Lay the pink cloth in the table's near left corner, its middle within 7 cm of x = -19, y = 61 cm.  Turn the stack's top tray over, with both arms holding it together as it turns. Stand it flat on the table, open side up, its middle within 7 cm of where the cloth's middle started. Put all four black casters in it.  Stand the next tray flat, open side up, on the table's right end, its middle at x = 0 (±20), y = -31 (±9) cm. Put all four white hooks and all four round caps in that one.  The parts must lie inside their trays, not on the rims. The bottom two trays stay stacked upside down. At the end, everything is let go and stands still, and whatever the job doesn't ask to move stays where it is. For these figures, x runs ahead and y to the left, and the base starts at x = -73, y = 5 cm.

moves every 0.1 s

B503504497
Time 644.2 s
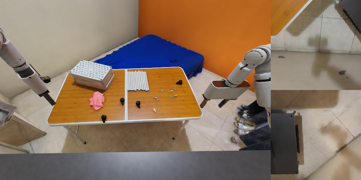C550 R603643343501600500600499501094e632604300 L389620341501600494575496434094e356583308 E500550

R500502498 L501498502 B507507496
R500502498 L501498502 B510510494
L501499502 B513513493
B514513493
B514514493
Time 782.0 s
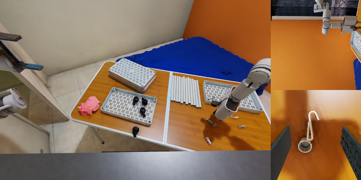C551 R611657329500600500564500577045e663579285 L421553329598501479499600500094e366595301 E500550

hold
hold
hold
R500506499500503500500
R499511497500506501500
R498514496499506501500
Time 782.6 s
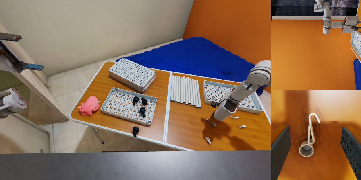C551 R611660328499600501568500573045e663580284 L421553329598501479499600500094e366595301 E500550

R499509497499504500500
R500509499
R500512500
R500515499
R500513500
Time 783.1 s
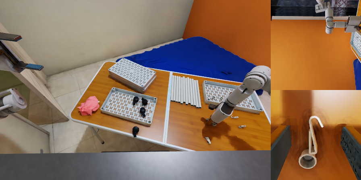C551 R611666328499600500570500571045e663582283 L421553329598501479499600500094e366595301 E500550

R500506500500500500460e501497501
R500501500500500500460e501494501
R500500501500500500465
R500500500500500500478
R500500500500500500492
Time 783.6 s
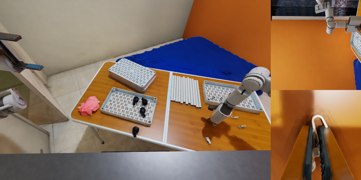C551 R612667328500600500570500571005e663581284 L421553329598501479499600500094e366595301 E500550

R500500500500500500495
R500500500500500500495
R500500500500500500495
R500484500
R500468500
R500462501
R500462501
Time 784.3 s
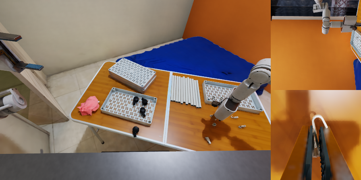C551 R611655327499600500570501571005e664577285 L421553329598501479499600500094e366595301 E500550

R500478501
R501494501
hold
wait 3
R504501507501503500496e500500499
R517502526505513498496e500502500
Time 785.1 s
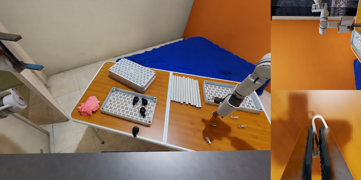C551 R613651330500600502573499568005e664575285 L421553329598501479499600500094e366595301 E500550

R535504546508524496496e499504500
R553505557510532495495e499504501
R567506557511536494496e499505500
R575506549510537494496e499505500
R573505535508534494496e499505500
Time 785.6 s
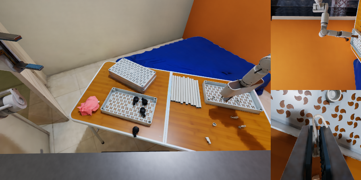C551 R645654358516598515598483511005e663577285 L421553329598501479499600500094e366595301 E500550

R561504521506526495496e499504500
R538503510504515497495e500503499
R515501503502506498495e500501500
R503500500
hold
